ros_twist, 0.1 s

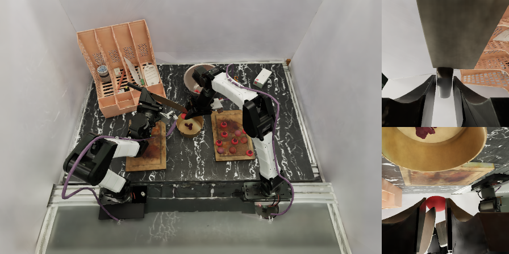R 323 24 126, -19 39 -90, -96 -26 9, 27. L 378 200 227, 98 -18 5, 10 29 -95, 22. Camera -203 23 971, 48 -1 -88, -4 -100 -1

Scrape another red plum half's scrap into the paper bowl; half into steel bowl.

right_twist: {linear: {x: 0.022, y: -0.028, z: -0.024}, angular: {x: -0.22, y: -0.15, z: -0.02}}
right_gripper: {position: 0.025}
left_twist: {linear: {x: 0.002, y: 0.008, z: 0.002}, angular: {x: 0.00, y: 0.00, z: 0.00}}
left_gripper: {position: 0.000}
